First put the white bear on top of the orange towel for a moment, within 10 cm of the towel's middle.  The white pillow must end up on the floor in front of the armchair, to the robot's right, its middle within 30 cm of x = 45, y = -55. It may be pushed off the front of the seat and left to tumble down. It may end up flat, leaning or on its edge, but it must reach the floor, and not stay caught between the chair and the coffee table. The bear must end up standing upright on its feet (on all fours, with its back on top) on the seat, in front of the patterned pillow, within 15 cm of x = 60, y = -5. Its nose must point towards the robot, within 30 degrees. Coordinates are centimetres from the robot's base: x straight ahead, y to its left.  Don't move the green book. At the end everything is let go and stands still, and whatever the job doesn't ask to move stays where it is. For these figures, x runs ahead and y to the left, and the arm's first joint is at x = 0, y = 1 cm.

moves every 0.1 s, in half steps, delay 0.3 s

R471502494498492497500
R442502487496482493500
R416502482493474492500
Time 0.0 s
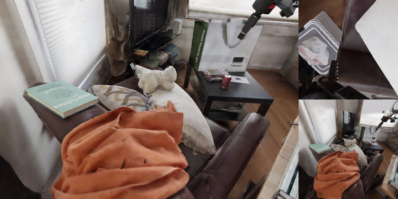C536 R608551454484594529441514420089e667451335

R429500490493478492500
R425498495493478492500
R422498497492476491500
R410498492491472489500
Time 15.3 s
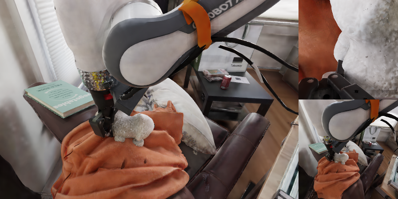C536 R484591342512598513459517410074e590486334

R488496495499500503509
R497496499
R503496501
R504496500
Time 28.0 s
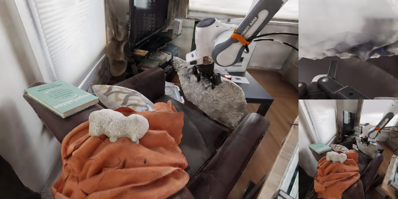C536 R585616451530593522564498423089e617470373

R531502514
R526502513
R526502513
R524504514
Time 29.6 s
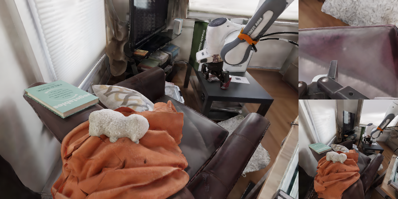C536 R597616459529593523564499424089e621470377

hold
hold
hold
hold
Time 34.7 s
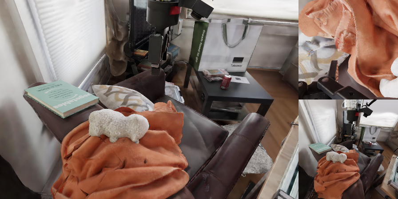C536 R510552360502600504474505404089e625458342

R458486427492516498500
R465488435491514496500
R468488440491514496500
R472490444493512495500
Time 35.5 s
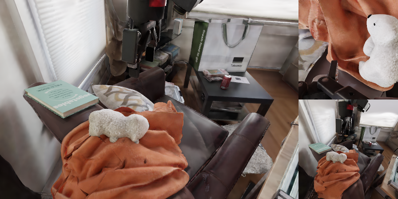C536 R499548346498600503463502407089e619460341

R486496460493508495500
R488496459493508492500
R491496461493506492500
R494498466493506492500
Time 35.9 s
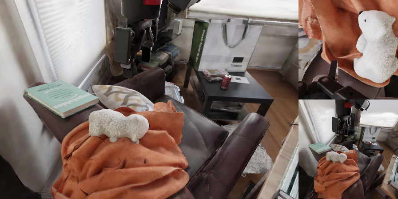C536 R497547344497600503461502408089e618461340

R496500470494504494500
R498500473494504494500
R498500473494504494500
R498500473494504494500
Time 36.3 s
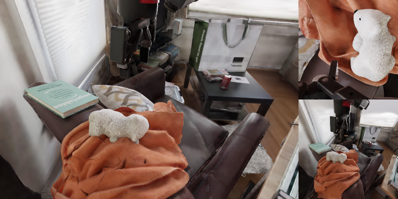C536 R496546342497600503460501408089e617461340

R498502476494504494500
R497502483495502496500
R498502492
hold
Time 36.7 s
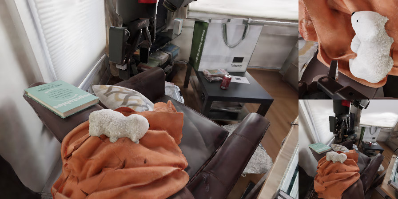C536 R496546340499600501459501409089e616462340

hold
hold
R504498502
R504498502
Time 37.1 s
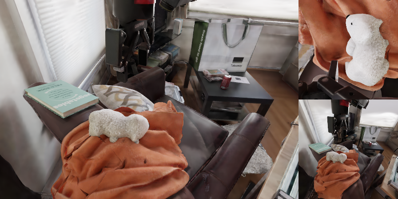C536 R495547339500600500458500409089e614463340

R504498502
R504498502
R504498502
R504498502
R504498502
R487524501505500497500
R472548500511498496500
R457570497517498493500
R441588497521496492500
R431594496524496493500
R427592501524496493500
R430592503524496493500
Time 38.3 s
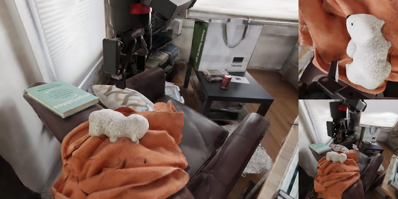C536 R493553338503600504459505409089e610466339

R435592508524496493500
R443582510522496494500
R458586515517498497500
R469582518512498500500
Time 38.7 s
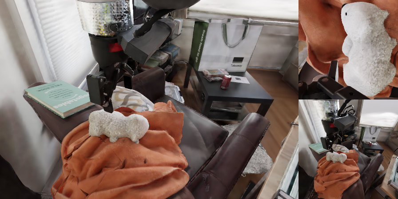C536 R487565337507599511461513409089e600474338

R479570519510498501500
R480560518509498504500
R481552515507498505500
R485546513507498505500
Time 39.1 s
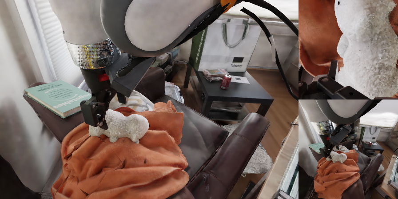C536 R483579339511598516462519409089e593483337

R486540512507496505500
R490534510507496505500
R490530510507496505500
R492528509506496506500
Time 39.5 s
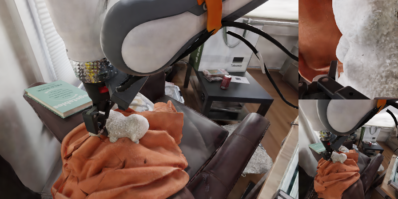C536 R483586340511598516462519410089e591485337

R493528508506496506500
R494530510507498505500
R496530509506498503500
R496524509507498505500
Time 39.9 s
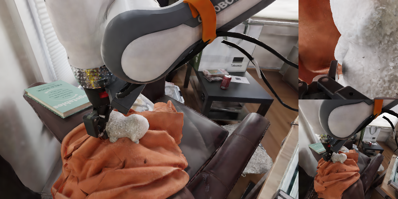C536 R482588341510598516462519410089e590486337

R493520508506496506500
R492514507506496506500
R494512506506496503500
R495510507506496503500
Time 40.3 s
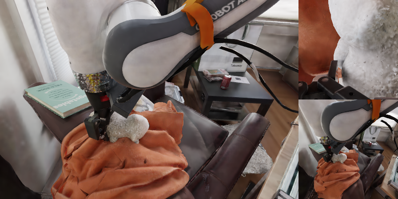C536 R482591341511598516462519410089e590487337

R495510507506496503500
R496510505505498504500
R498508501
R499504498503500501460
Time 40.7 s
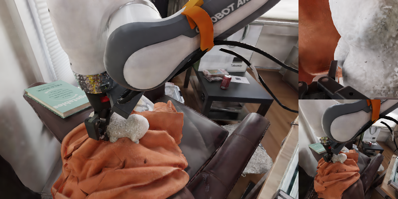C536 R482591341510598517462520410089e590487337

R501500497501500502460
R499498498500500500460
R501500497500500500460
R502500499500500500460
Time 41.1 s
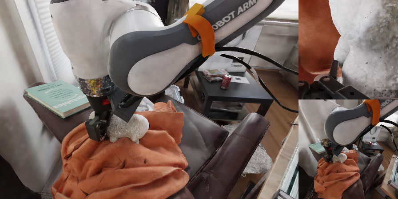C536 R482592342508598519463521410082e590487337

R502500499500500500460
R502500499500500500460
hold
hold
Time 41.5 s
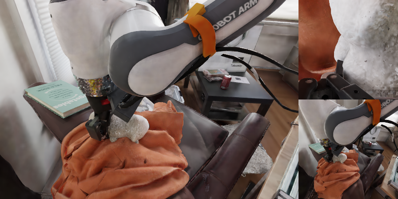C536 R482592342508598519463521410076e590487337

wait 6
R502468499
R502436499
R517416525499504498490
R535402552499510498490
R549416573498514497490
R562438584497516495490
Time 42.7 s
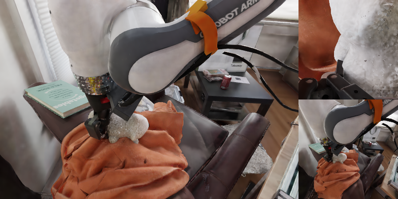C536 R481588342507598520462521410076e591485337

R568458585495518496490
R557472559495512496490
R555476556494512497490
R553476555495512499490
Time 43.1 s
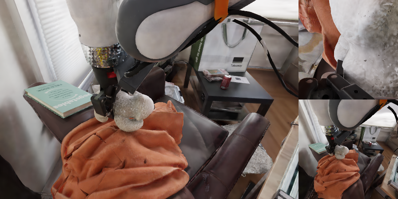C536 R486579352508597521457523413076e595479339

R554476566495514499490
R543476554494512501490
R544478556494512501490
R547480558494514501490
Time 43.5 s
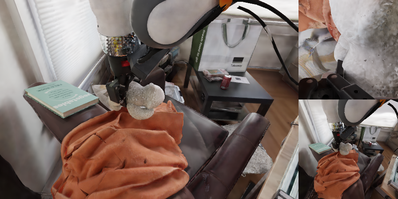C536 R494578364512597521451524416075e600474342

R554482566494514501490
R543482551494512501490
R544484553494512501490
R547486554494514501490
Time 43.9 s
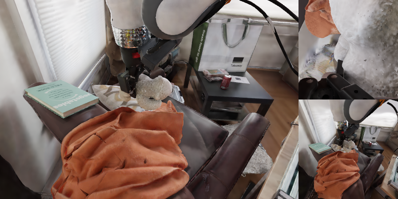C536 R500577373514597520446524420075e604471345

R552490562494514501490
R542488549495512503490
R543490551495512503490
R546490552495512503490
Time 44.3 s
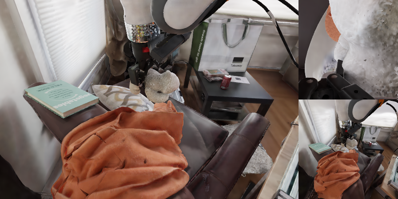C536 R507577383516597519440524424075e607469347

R553492560495514503490
R541490548495512503490
R543494551495512503490
R543498554495514503490
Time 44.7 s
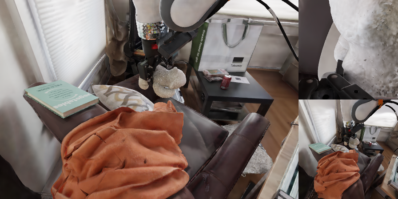C536 R515578392517597518435525428075e610467349

R547504561495516503490
R537500548495512503490
R536506551495512503490
R536512551495514503490
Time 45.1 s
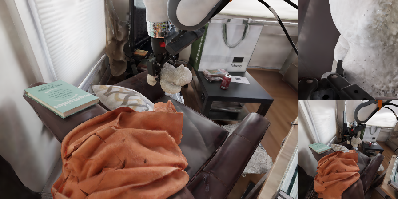C536 R523579401518597517430525433075e613465351

R540520558495516503490
R532514546497512502490
R528524548497510502490
R526532549497510502490
